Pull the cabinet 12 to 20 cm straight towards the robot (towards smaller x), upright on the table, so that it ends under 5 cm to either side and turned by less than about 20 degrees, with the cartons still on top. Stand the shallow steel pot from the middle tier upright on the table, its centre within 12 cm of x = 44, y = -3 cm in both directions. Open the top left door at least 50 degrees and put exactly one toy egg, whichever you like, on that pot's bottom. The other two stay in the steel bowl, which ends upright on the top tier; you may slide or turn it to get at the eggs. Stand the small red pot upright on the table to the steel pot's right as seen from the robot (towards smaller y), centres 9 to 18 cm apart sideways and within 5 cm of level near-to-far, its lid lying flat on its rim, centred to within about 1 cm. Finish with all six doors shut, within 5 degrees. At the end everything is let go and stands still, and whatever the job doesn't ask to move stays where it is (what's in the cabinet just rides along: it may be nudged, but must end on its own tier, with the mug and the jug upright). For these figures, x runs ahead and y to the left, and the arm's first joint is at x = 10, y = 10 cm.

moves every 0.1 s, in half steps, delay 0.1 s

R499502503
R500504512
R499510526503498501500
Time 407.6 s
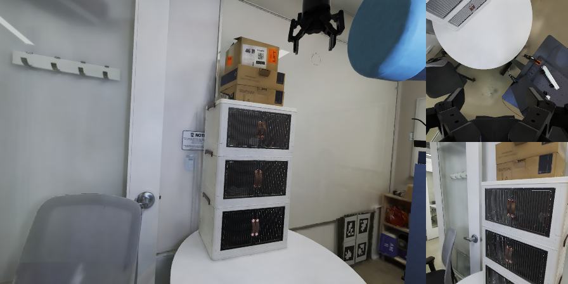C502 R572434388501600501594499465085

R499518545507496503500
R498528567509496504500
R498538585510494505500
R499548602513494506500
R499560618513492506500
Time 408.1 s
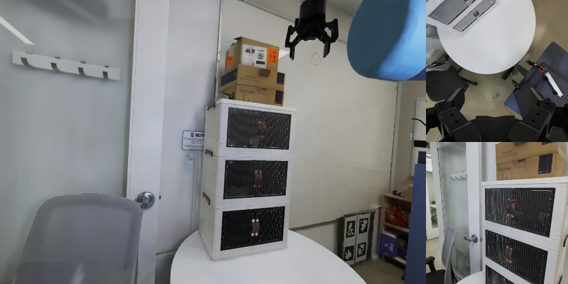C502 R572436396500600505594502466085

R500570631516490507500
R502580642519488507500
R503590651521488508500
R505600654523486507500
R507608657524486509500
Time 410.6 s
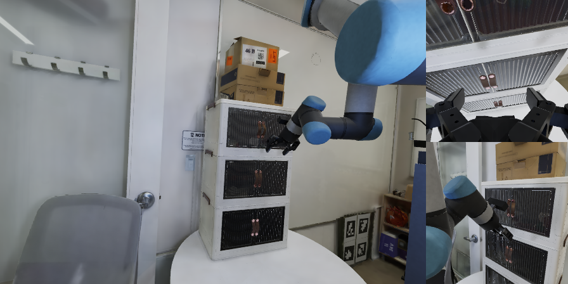C502 R575519466478569569597511520085

R490560452524486493500
R489552451521488492500
R490544452517490494500
R489538455516490495500
R491530461513492494500
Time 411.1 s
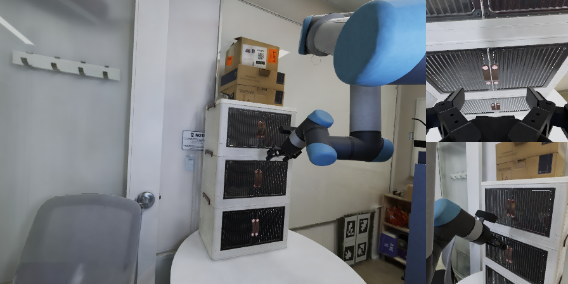C502 R574527460476561575596503528085

R492524467510494497500
R494518475508496498500
R496514482
R497510488
R499508491
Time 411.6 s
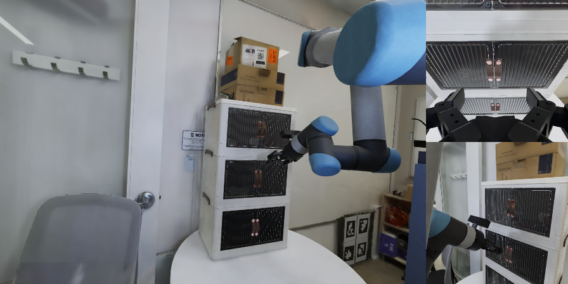C502 R573530456475557578595500531085

R499506494
R499504494
R499504494
R500504496
hold
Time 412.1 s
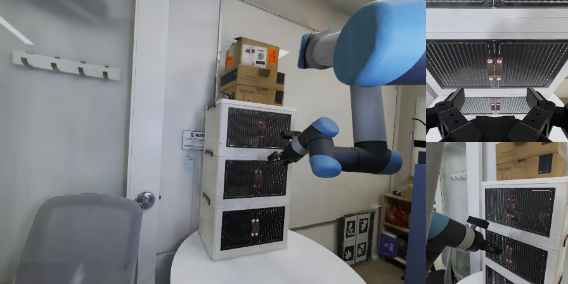C502 R573530455475557578595500531085

hold
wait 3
R498508513503500501500
R496532535512500504500
R488566561523500507500
R479596574535500511500
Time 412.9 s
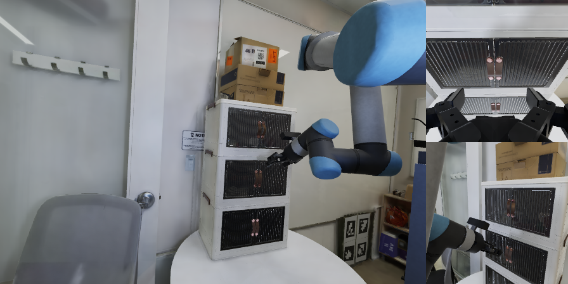C502 R573532456474556579595500531085

R473610568539498514500
R473600552535498511500
R477572531526498508500
R484546517515498505500
R488524507509498504500
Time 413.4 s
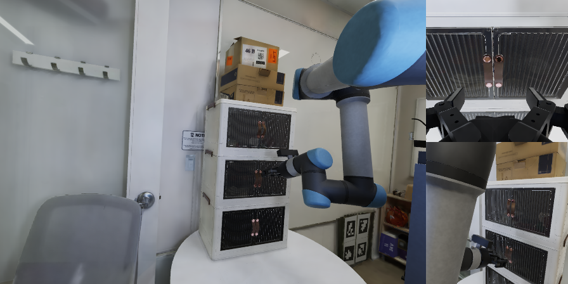C502 R570546465472540587595500531085

R493510504
R494504501
R496502500
hold
hold
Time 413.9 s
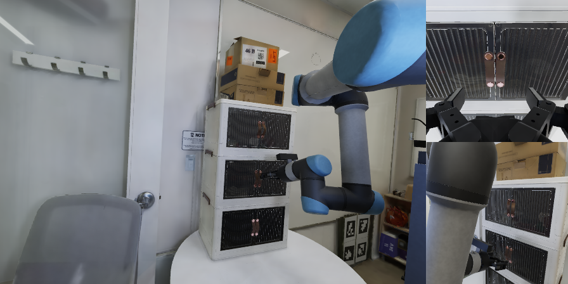C502 R569548466471537588595500532085

hold
hold
hold
R499504510499502498473
R495508519499502498473
R493512527499502498473
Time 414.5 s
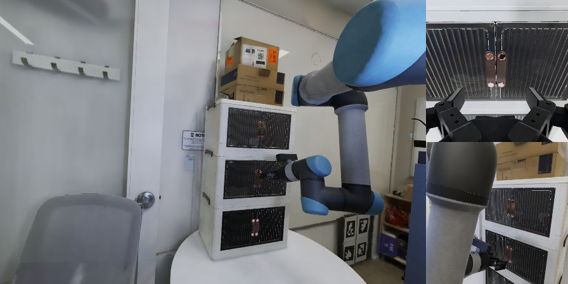C502 R569549466470537588595500532085

R490514534
R490518537500500500485
R490520537
R490520537
R490520537
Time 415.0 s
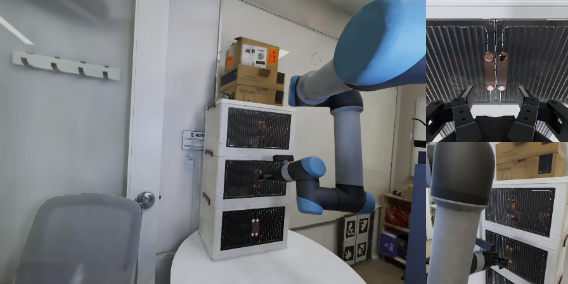C502 R567551471471537588595500532058

R490520537
R490520537
R490520537
R490518537
R490514537
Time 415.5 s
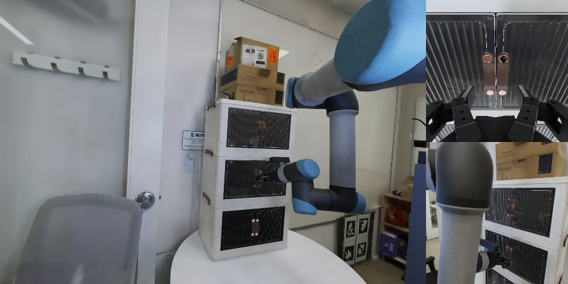C502 R565553476470537588595500532058

R490510537
R490506534
R491504531
R494502525
R495502519
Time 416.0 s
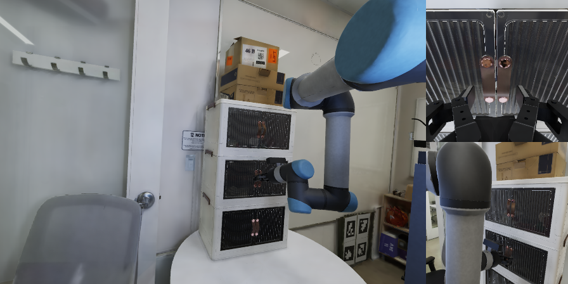C502 R563555482470537588595500532058

R498502513
R499500510
R501500506500502500460
R502500503500502500460
R502500503500502500460
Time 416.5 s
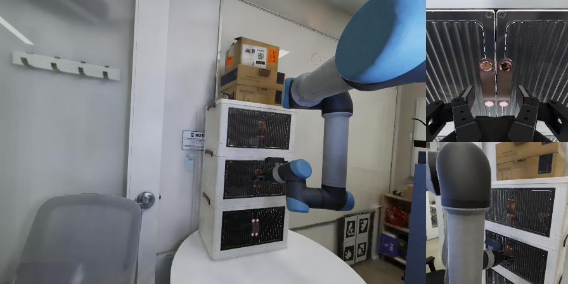C502 R563555483471537588595500532058

hold
R501500502500500500460
R503500498500500500461
R503500498500500500461
R503500498500500500461
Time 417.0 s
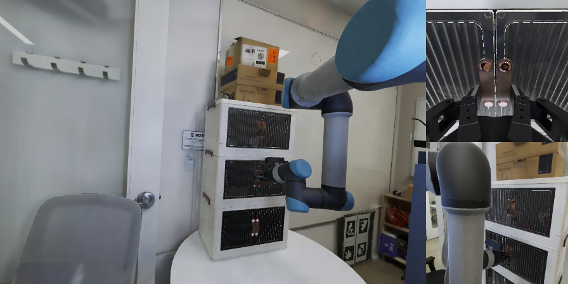C502 R563555484471537588595500531040

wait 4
R505498492
R507498484
R510498478
R511498472
R513498471
R513498471
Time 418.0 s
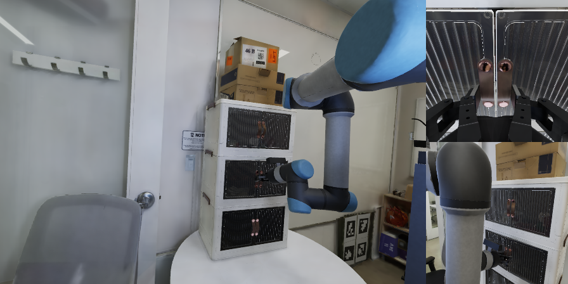C502 R564555481471537588595500531042

R510498478500500500460
R508498483500500500460
R505498490500500500517
R503498493500502500516
R502498496500502500515
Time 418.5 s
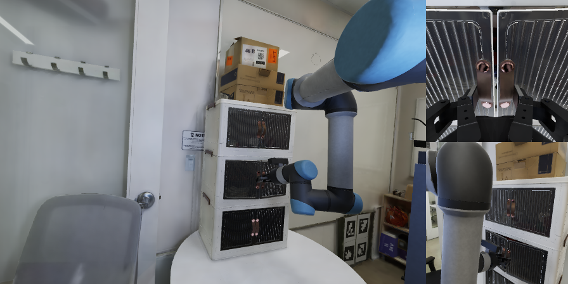C502 R565555478471538588595500532047

R503498498500502500515
R502498499500500500514
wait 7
R503498493
R510500485
R517498485500492500500
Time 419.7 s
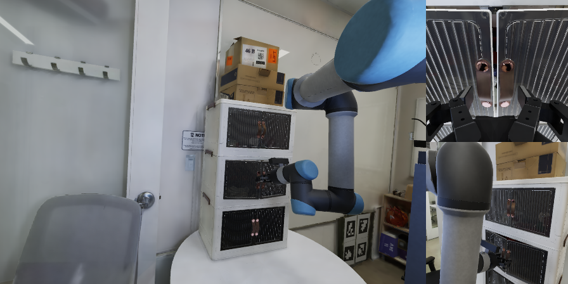C502 R565555477471538588595500532062

R525498487500486500500
R527498495500480500500
R530498503500478500500
R521498511500482500500
R511498514500488500500
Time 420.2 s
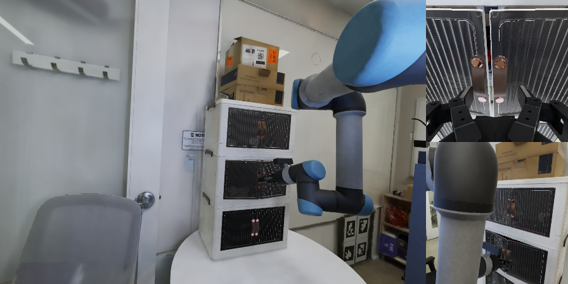C502 R569555476464538585592500538062

R505498516502492499500
R499498514
R497498511
R498498508
R499498505500500500460
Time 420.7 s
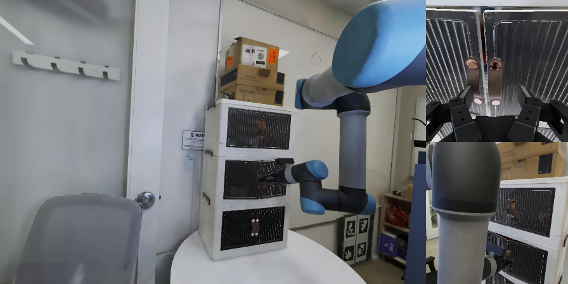C502 R570555478461538584591500542062

R498498504500500500460
R498498504500500500460
hold
R498500501500500500460
R500500500500500500466
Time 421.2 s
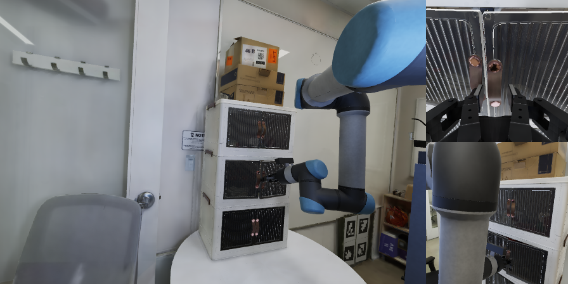C502 R569554478461538584591500543028

R500500500500500500478
R502500499500500500478
R503500501500500500481
R503500501500500500481
R503500501500500500481
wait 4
R510500489500496500490
R516500481500490500490
R523500472500484500490
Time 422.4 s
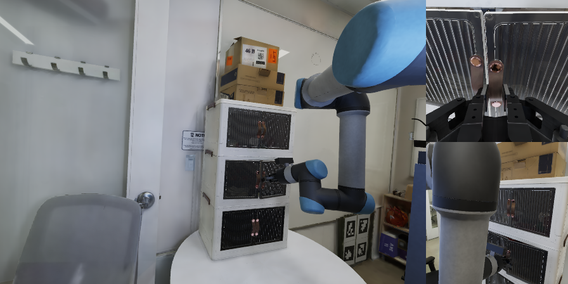C502 R569554478460538583590500543019

R527500467500482500490
R523500472500484500490
R524500474500484500490
R524500474500486500490
R523500477500486500490
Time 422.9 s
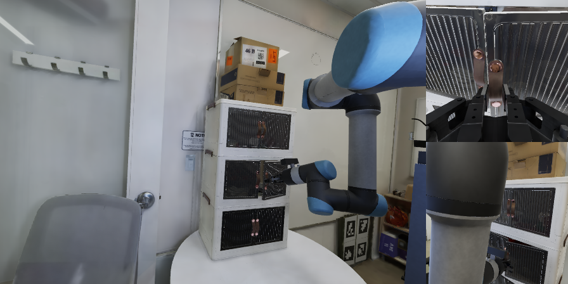C502 R572554474453538580586500551019

R523500477500486500490
R523500479500488500490
R523500479500488500490
R522500482500490500490
R520500483500490500490
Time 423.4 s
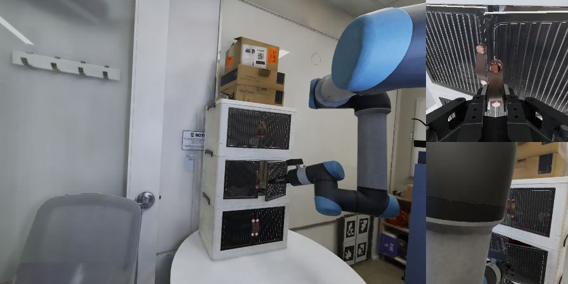C502 R575554471447538576582500557019

R518500484500490500490
R518498487500492500490
R516498488500492500490
R514498489500494500490
R513498490
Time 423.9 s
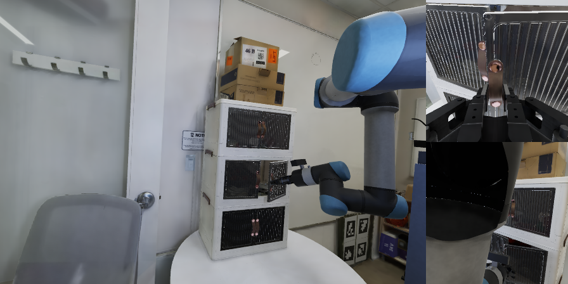C502 R577554468443538573579500562019

R512498493500496500490
R510498494
R510498494500496500490
R510498494
R510498494500496500490
